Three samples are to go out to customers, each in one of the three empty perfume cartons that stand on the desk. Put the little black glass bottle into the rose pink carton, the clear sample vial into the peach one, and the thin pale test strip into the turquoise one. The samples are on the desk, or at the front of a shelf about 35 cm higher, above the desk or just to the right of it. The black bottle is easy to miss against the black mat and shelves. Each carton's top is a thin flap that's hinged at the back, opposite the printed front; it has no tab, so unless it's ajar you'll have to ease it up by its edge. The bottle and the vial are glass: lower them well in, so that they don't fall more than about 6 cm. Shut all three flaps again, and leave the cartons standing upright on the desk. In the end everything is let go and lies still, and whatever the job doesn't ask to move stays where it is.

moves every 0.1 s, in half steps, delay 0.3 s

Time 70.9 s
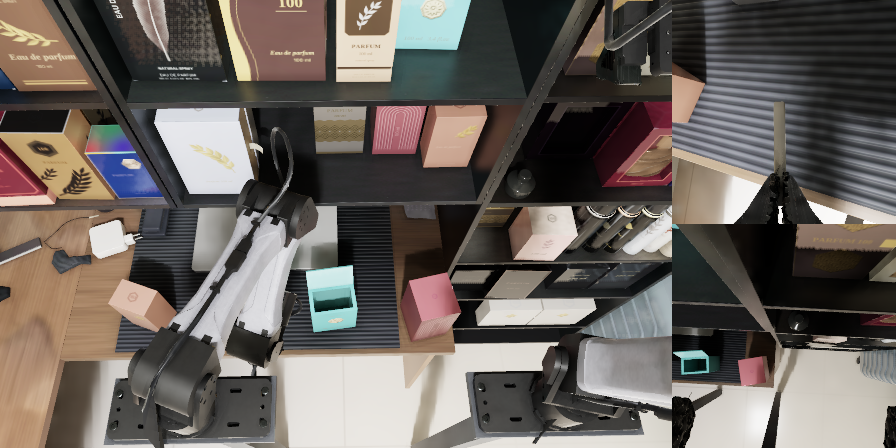C562 R580589347499588547600500501094 L450752330458579544590542511005

L560458539498562496500
L560456539498562496500
L560456537498560496500
L558456535496560496500
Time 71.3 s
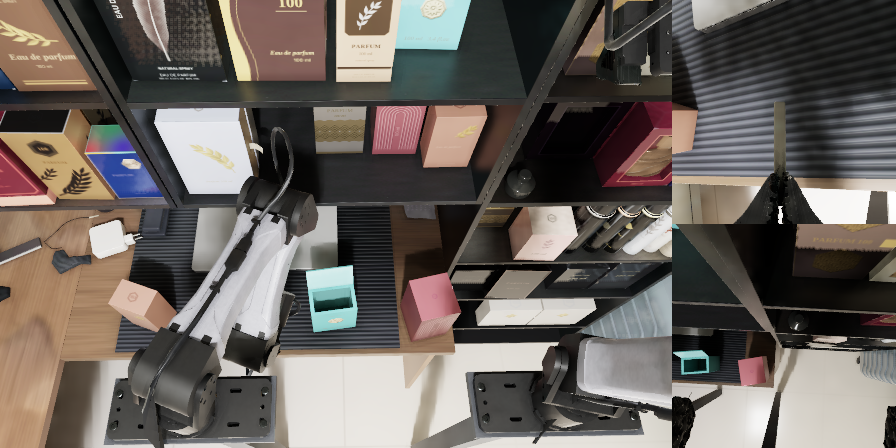C562 R580589347499588547600500501094 L453749329467582547588544484005

L560458533496560496500
L561458531496560498500
L565456531492558498500
L567456527488556499500
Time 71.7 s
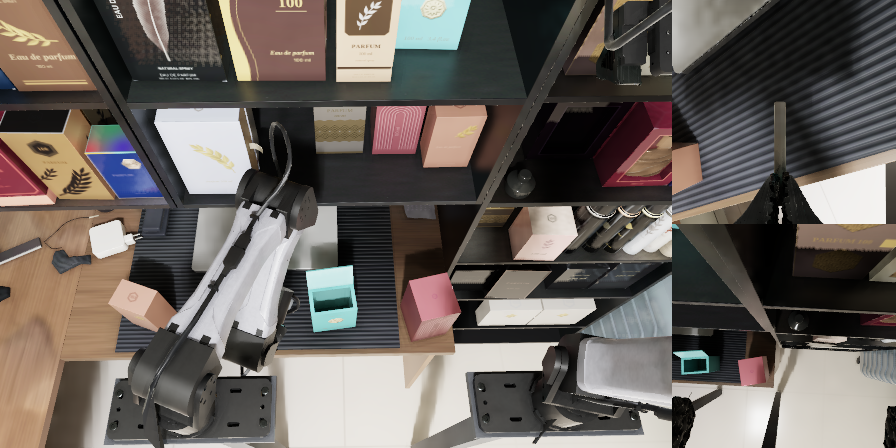C562 R580589347499588547600500501094 L458745330478586547579544457005

L577458524480552501500
L581462514472550505500
L582466502463546510500
L577470490457544512500
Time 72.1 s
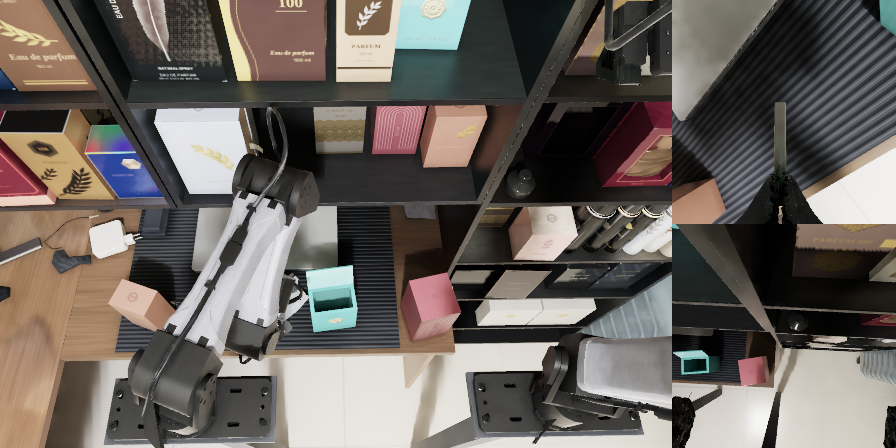C562 R580589347499588547600500501094 L464739334487588546564543436005

L575474486455540516500
L573476484453538516500
L573474484453538518500
L567470481451538518500
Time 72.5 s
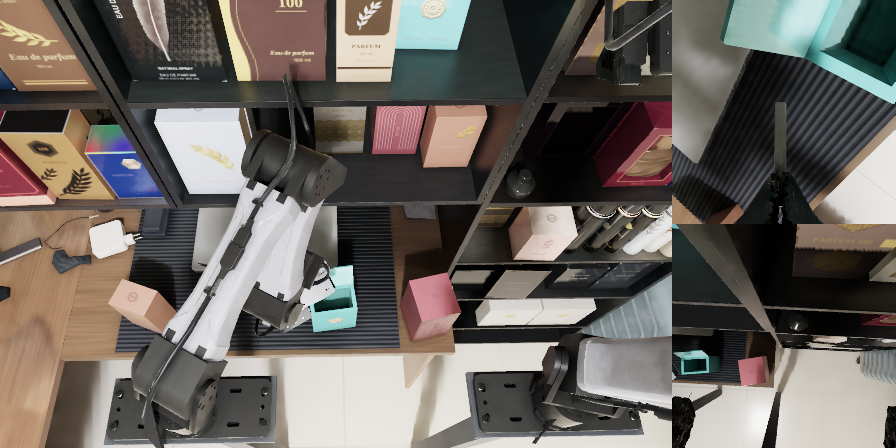C562 R580589347499588547600500501094 L476733338491592537545537419005

L543478474459526512500
L537482476465522510500
L535488478470520509500
L539488488476518503500
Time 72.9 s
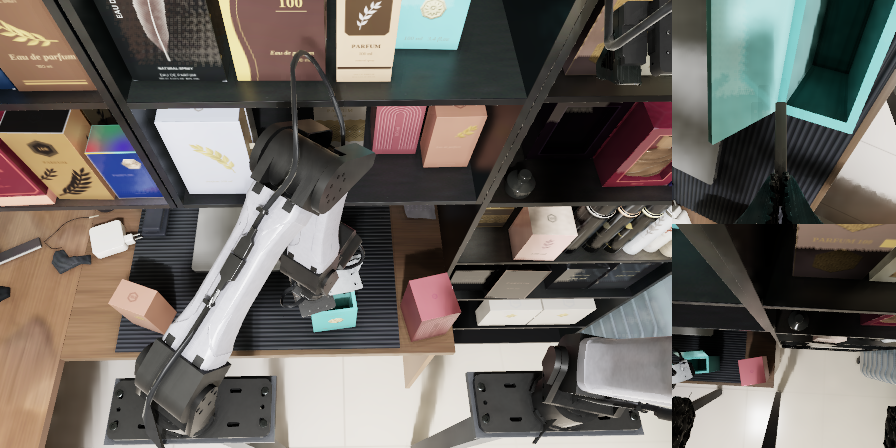C562 R580589347499588547600500501094 L488730340487596524526526407005

L540496500486512495500
L530504497490508494500
L528510499494506492500
L528514501496504490500
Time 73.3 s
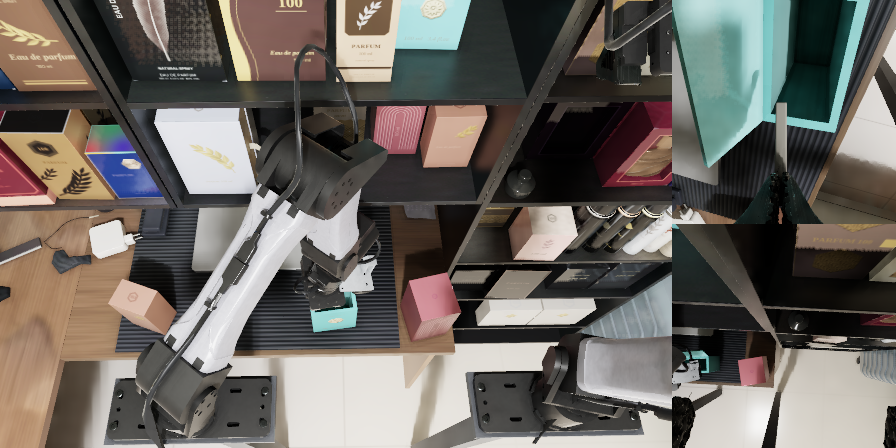C562 R580589347499588547600500501094 L491729340482597515517518403005

L526518497496504490500
L524522497496504490500
L528522501498504490500
L534522508501504488500
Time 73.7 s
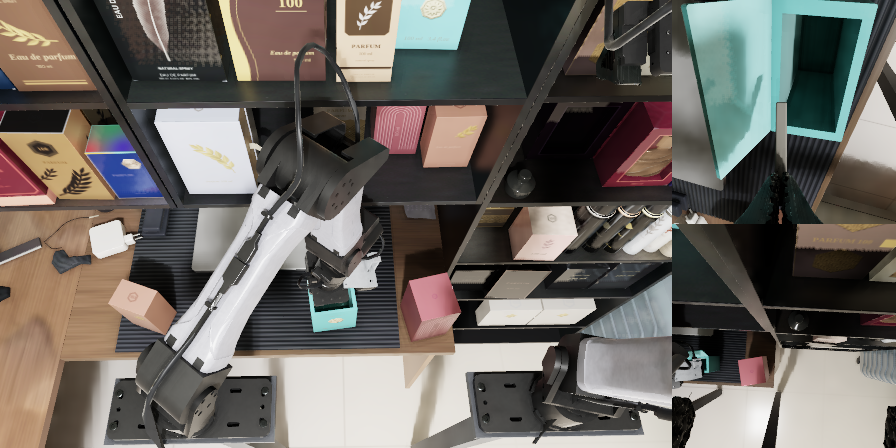C562 R580589347499588547600500501094 L493729342483597515515518403005

L534518510501504486500
L532512508501504486500
L530508503501504488500
L528508503501502488500
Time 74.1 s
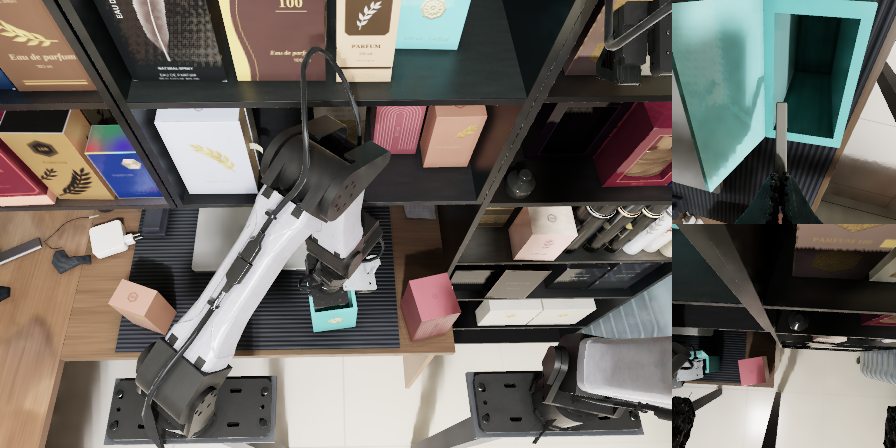C562 R580589347499588547600500501094 L493732341483597514515517403005

L526508501499502488500
L526508501499502488500
L524506501498502490500
L516504501500502494500
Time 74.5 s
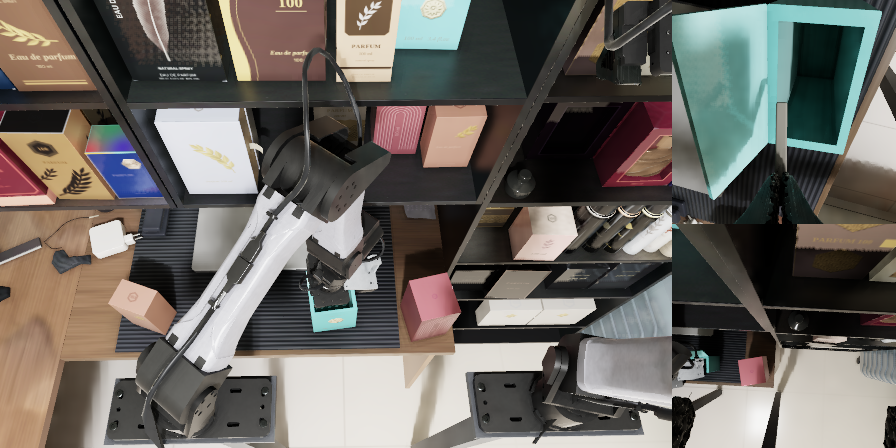C562 R580589347499588547600500501094 L494732342484598515515518403004

L510502498
hold
hold
hold
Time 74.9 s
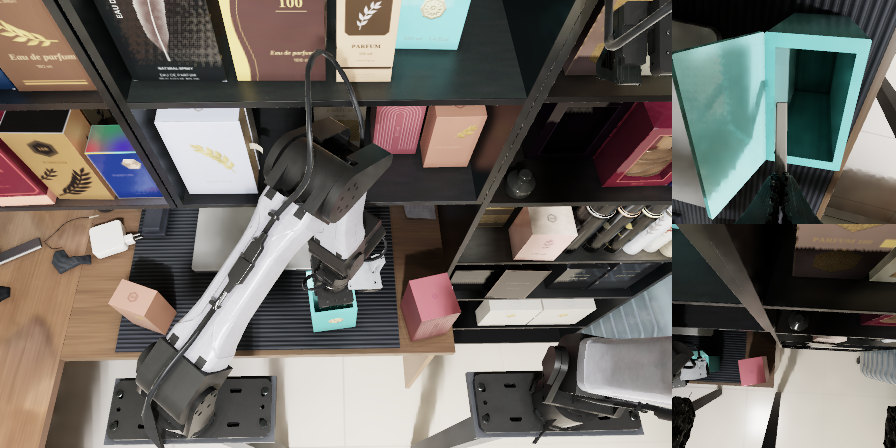C562 R580589347499588547600500501094 L497733342488598515515517403004

hold
L498504500
L498506500500502500500
L500518500
L502526502500504500500
L504546504
L502556502
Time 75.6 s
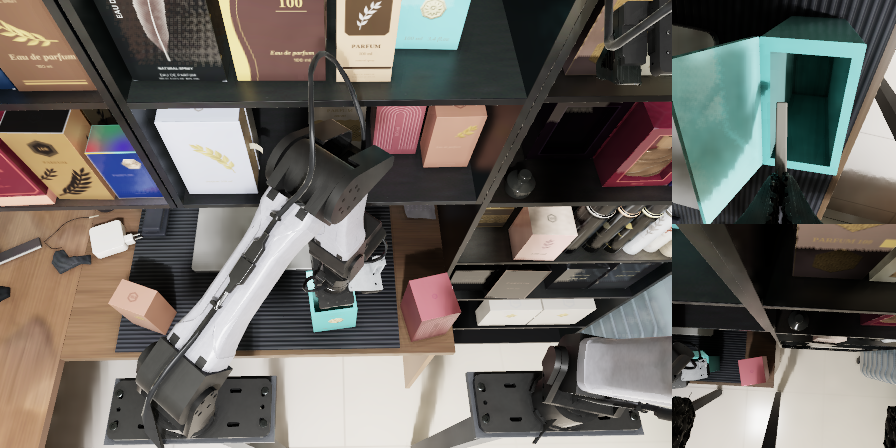C562 R580589347499588547600500501094 L497734342488598515514516402004

L502544502
L502536502
L506532506
L508532510
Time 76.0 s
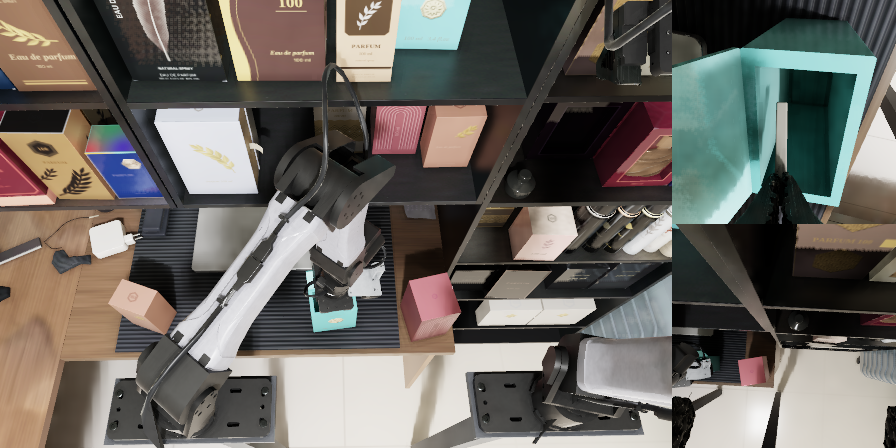C562 R580589347499588547600500501094 L497742341488598514513516402004

L504530504
L500524500
L502520502
L502516504
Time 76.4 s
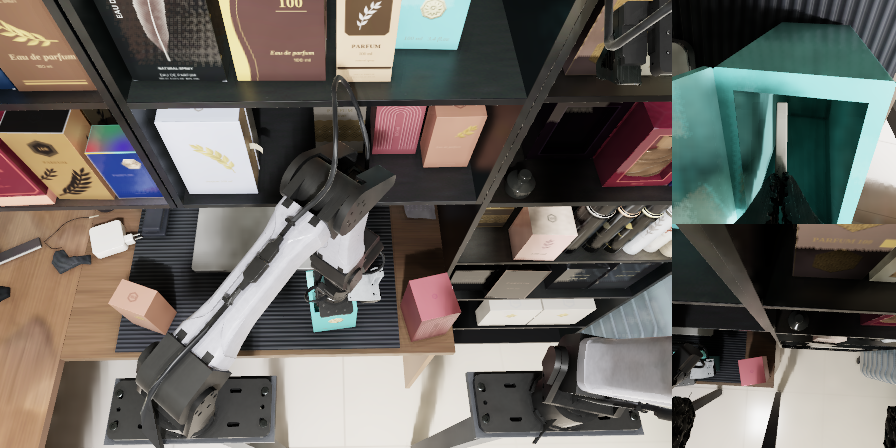C562 R580589347499588547600500501094 L497748342489598515513516402004

L504516504
L502510502
L500510500
L500510500
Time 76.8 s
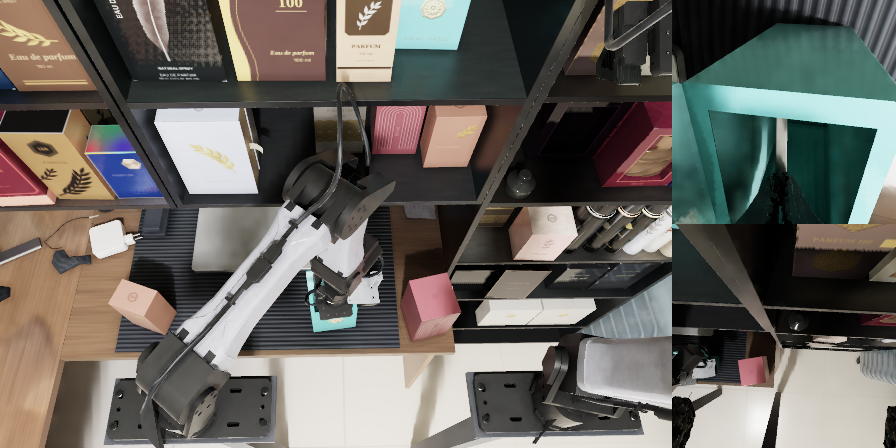C562 R580589347499588547600500501094 L497751342489598515513516402004

L502508502
L502504502
L500500500
hold
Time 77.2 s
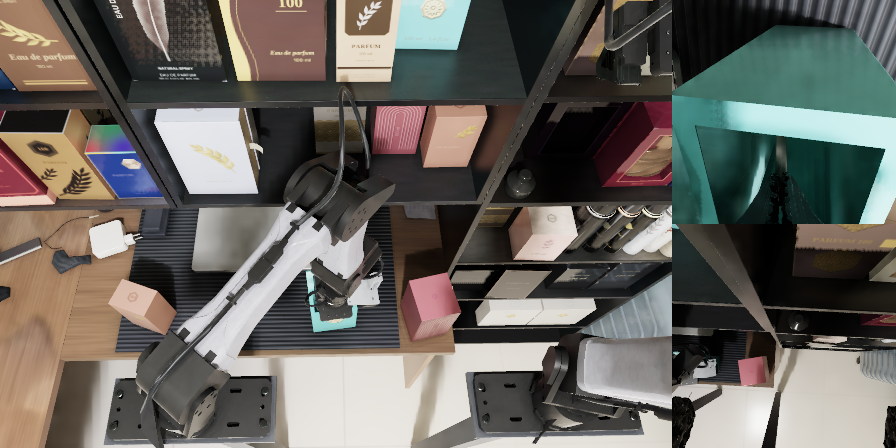C562 R580589347499588547600500501094 L497753341489598515513516402004

hold
L500500500500502502514
L500500500500502502506
hold
hold
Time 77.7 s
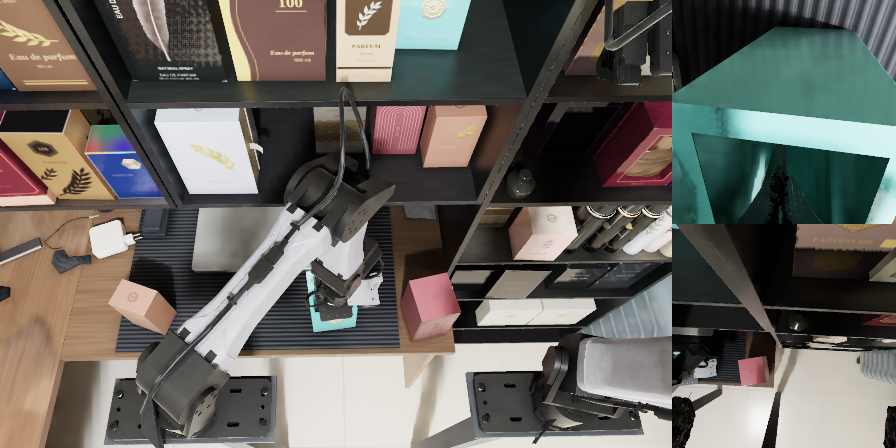C562 R580589347499588547600500501094 L497754342489598515513516402004

hold
hold
hold
hold
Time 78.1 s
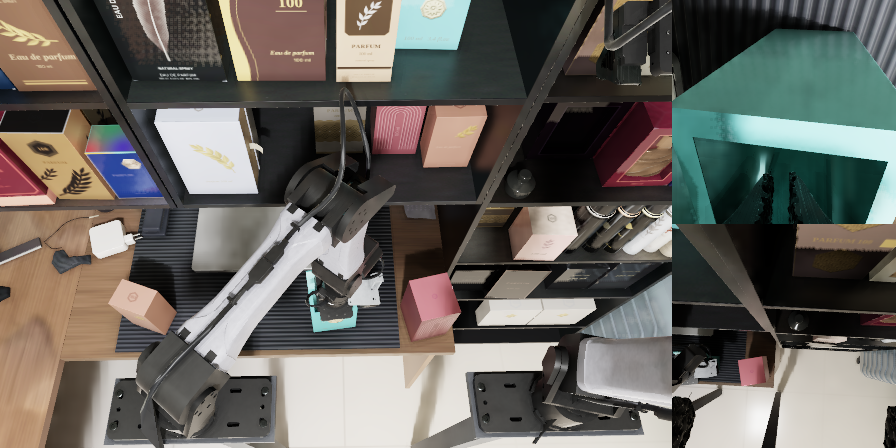C562 R580589347499588547600500501094 L497753342489598515512517402011

L496500496
L498500496
L498500496
L496500496
L496500498
L496500498
L496500498
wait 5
L502494504
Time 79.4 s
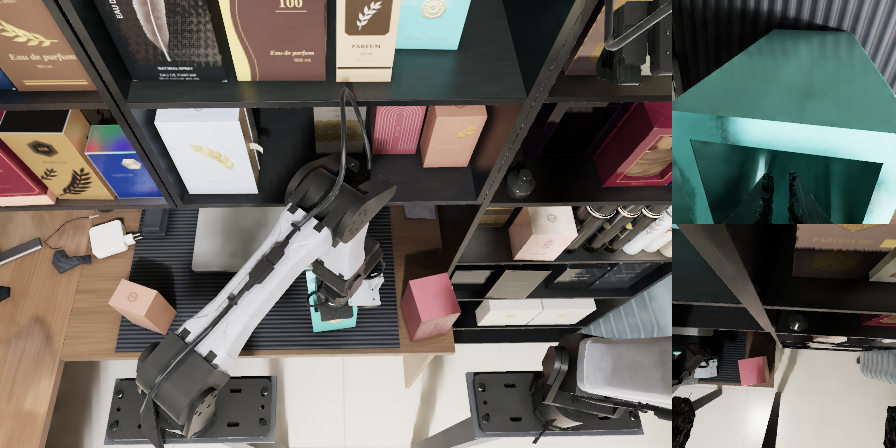C562 R580589347499588547600500501094 L497754341489598515512516402011

L506486508502500498500
L509462512
L511440515504500496500
L513412517
L517392521504500494500
L519384523504500494500
L517382519504498496500
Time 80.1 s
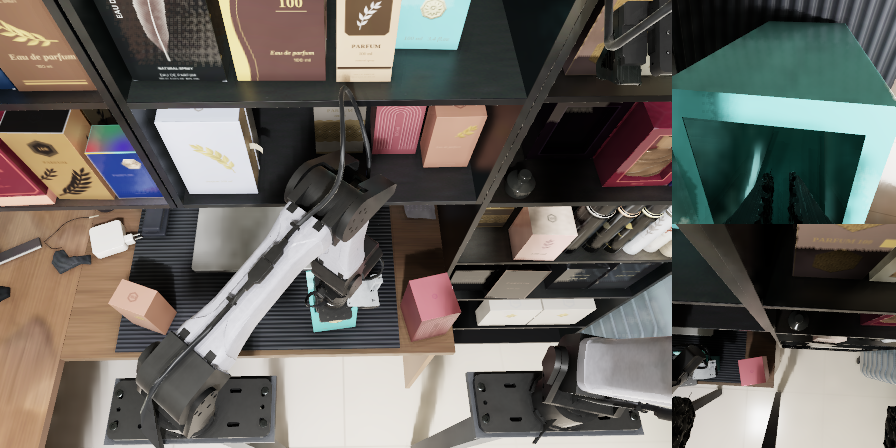C562 R580589347499588547600500501094 L496751340488598514512515402011

L511406527510500492528
L506430536517502489528
L504460536517502489533
L508474542519502489520
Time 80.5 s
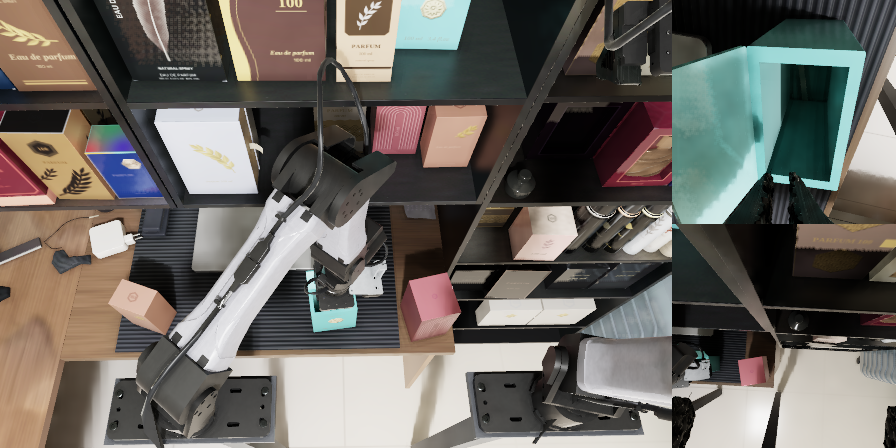C562 R580589347499588547600500501094 L497737342488598515511516402011

L515476555523500485510
L517476555523500485500
L516478545519500487500
L514478537515498489500
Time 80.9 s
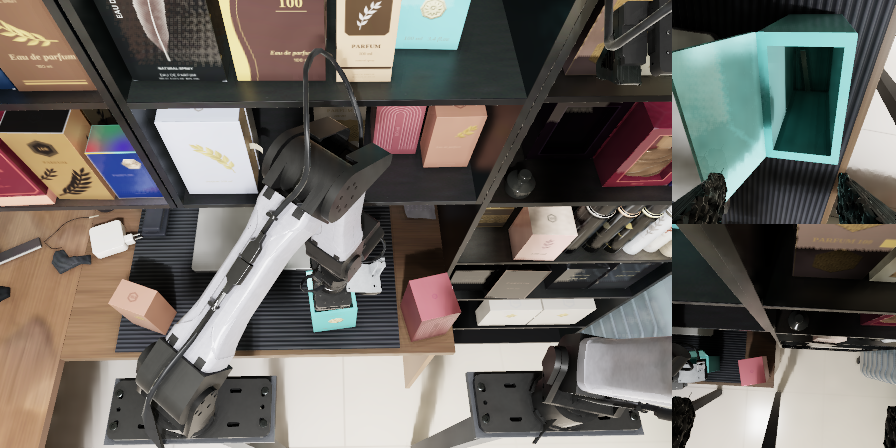C562 R580589347499588547600500501094 L497732342490598517509518402057

L514478533512498491500
L511480531512498491500
L511480529512498493500
L511480527510498492500
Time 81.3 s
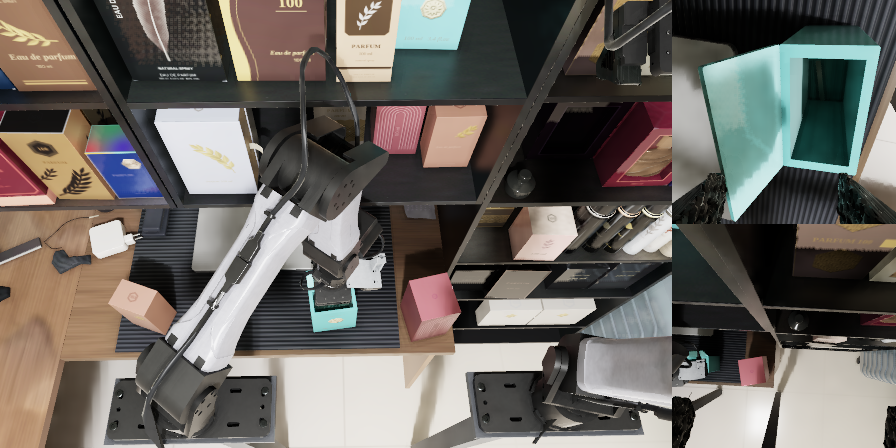C562 R580589347499588547600500501094 L497732344493598520509521403057

L513480525508498494500
L511484521506498494500
L506492510
hold
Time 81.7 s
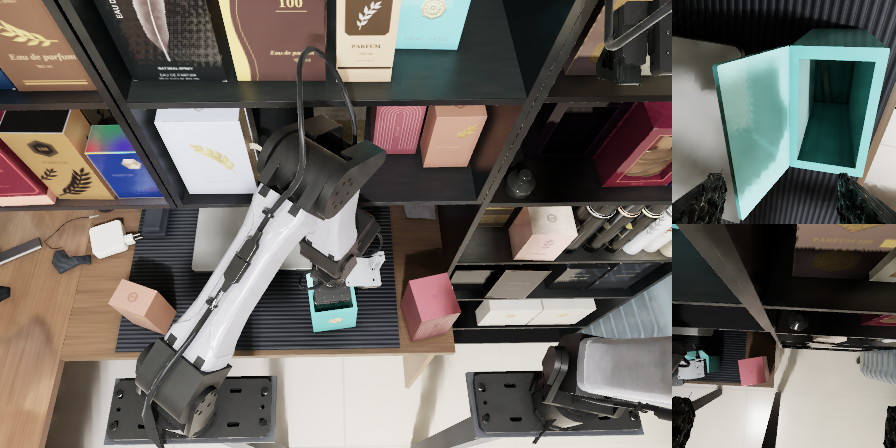C562 R580589347499588547600500501094 L498731346494597523510523403057

L498504494
L498504494
L498504494
L498502496
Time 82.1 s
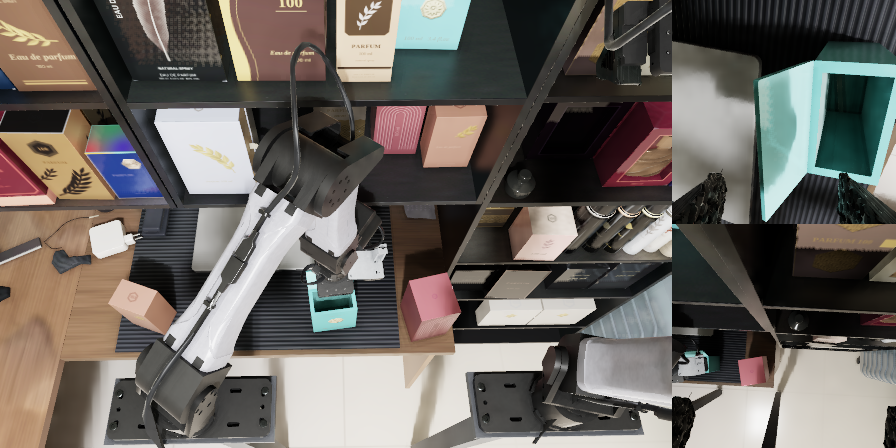C562 R580589347499588547600500501094 L499729349496597526511526404057

L498502496
L498502496
L498502496
L498502496
L498502496
L498502496
hold
L496514504
L492528510
L491548516
L491568518
L494564504
L498548490
L503526480
L509514474
L506506460
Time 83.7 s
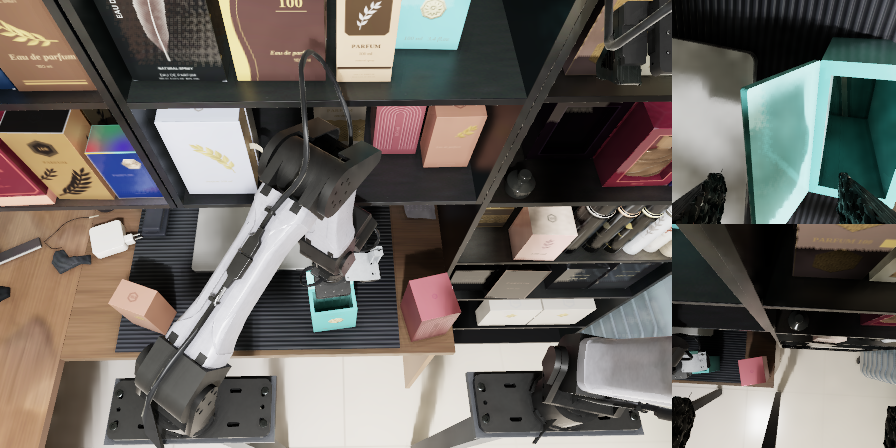C562 R580589347499588547600500501094 L497736350495597524512525404057

L507498444
L511500434
L517500435
L520498461506498496500
